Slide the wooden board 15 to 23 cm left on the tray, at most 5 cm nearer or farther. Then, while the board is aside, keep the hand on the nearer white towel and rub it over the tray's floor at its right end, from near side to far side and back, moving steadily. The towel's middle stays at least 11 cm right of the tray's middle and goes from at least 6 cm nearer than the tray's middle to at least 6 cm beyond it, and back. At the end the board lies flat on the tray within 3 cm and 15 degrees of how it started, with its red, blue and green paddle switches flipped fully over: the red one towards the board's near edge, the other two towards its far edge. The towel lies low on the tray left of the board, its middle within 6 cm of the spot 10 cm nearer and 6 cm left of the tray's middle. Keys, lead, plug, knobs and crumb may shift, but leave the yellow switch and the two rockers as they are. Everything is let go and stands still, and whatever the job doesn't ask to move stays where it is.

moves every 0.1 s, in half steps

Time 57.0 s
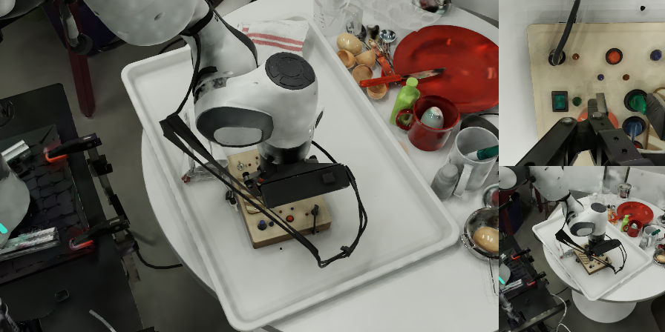C557 R512756399499600500404499472032e434606393

R503500495500500498483
R503502497500500498492
R504488499500500498540
R504474501500500498540
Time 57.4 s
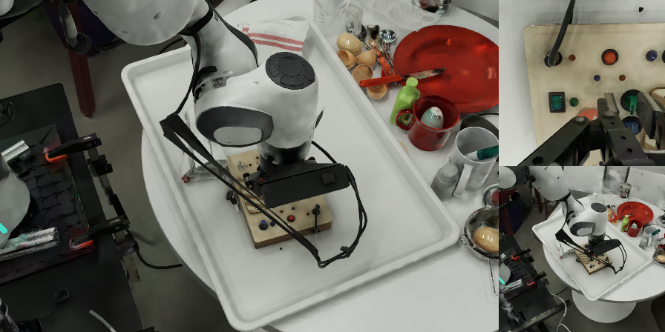C557 R512755399499600500404499472025e433605393

R495446503500500498540
R481420508500500500540
R468404515500500500540
R459396521500500500538
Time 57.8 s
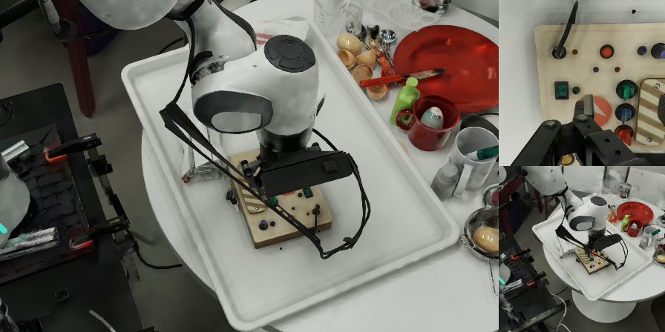C557 R512745399500600499404500471059e427601393

R463424520500500500529
R471454518502502502521
R479482515502502502513
R486500513
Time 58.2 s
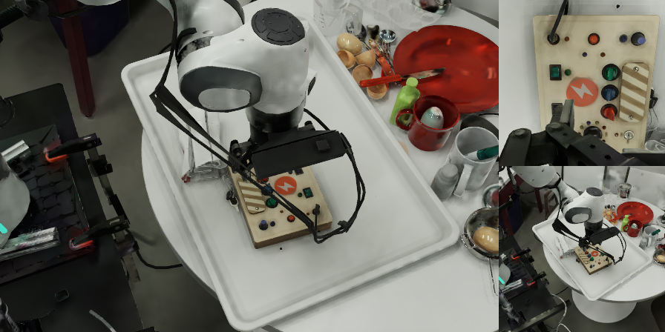C557 R508737400501600499405500470084e419596394

R492506512
R497506513
R501504512
R502502510
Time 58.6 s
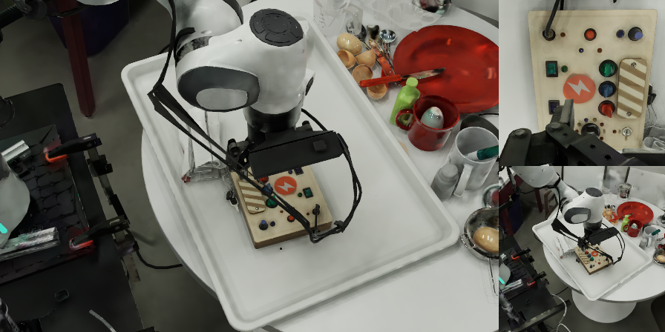C557 R507738401500600500404500471084e418596394

R503502505
hold
hold
hold
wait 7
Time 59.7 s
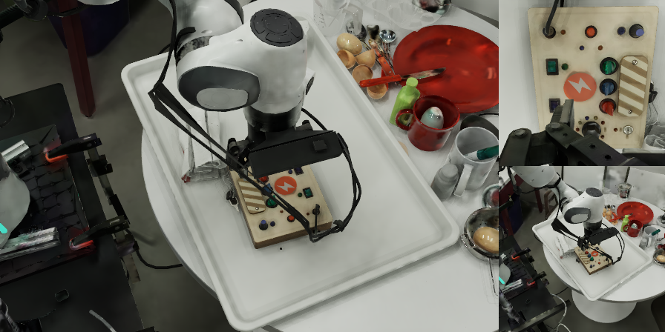C557 R507738401500600500404500471084e419596394

hold
hold
hold
hold
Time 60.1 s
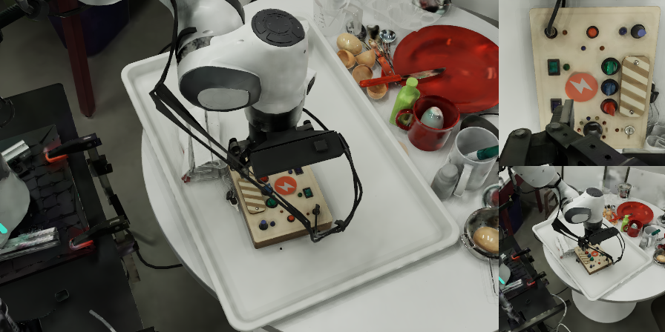C557 R508738402500600500404500471084e419596394

hold
hold
hold
hold
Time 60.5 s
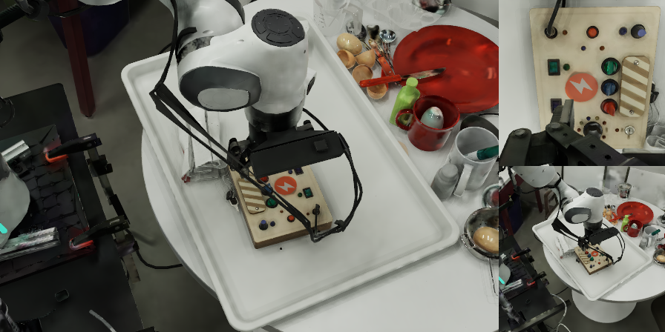C557 R508738402500600500404500471084e419596394

hold
hold
hold
hold
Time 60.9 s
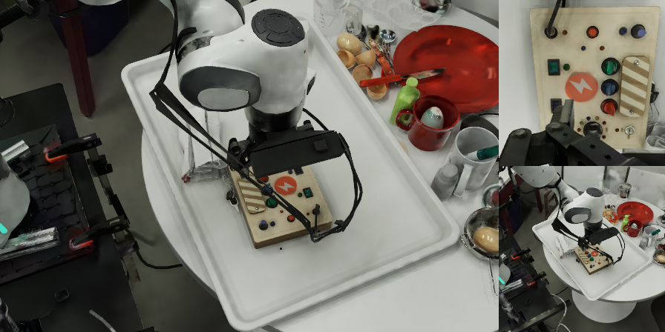C557 R508738402500600500404500471084e419596394

done
